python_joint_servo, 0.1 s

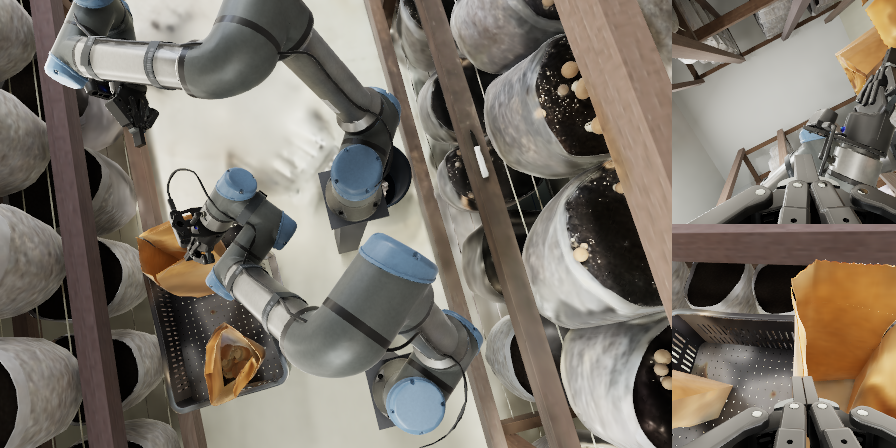R joints 41 -120 -108 -27 131 -54, -442 183 1021, -62 -28 -74, -23 96 -17, 2. L joints 59 -122 -78 -153 149 -59, -448 417 1225, 1 -100 -6, 44 6 -89, 0. Camera -117 -30 2192, 4 18 -98, 97 -23 0
right.servo_j([0.719, -2.098, -1.885, -0.466, 2.279, -0.940])
right.gripper.move(0.002)
left.servo_j([1.029, -2.133, -1.368, -2.673, 2.596, -1.034])
left.gripper.move(0.000)

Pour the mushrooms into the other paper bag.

right.servo_j([0.718, -2.107, -1.890, -0.455, 2.280, -0.941])
